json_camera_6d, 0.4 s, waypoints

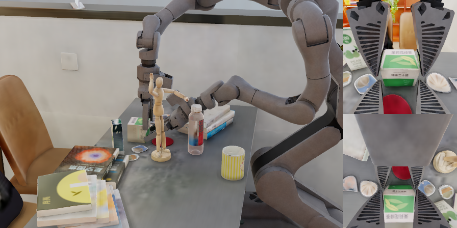R -94 33 1957, -3 92 38, -16 37 -91, 85. L -86 78 1974, -81 48 35, 18 -37 91, 90. Camera 845, 0 -93 -38
{"right": {"position": [-0.094, 0.033, 1.957], "rotation": [0.987, 0.093, -0.135, -0.160, 0.372, -0.914], "gripper": 0.085}, "left": {"position": [-0.086, 0.078, 1.974], "rotation": [-0.566, -0.795, -0.217, 0.176, -0.374, 0.911], "gripper": 0.090}}

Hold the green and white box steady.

{"right": {"position": [-0.094, 0.033, 1.958], "rotation": [0.986, 0.094, -0.135, -0.161, 0.371, -0.915], "gripper": 0.084}, "left": {"position": [-0.095, 0.079, 1.977], "rotation": [-0.565, -0.796, -0.219, 0.176, -0.376, 0.910], "gripper": 0.091}}
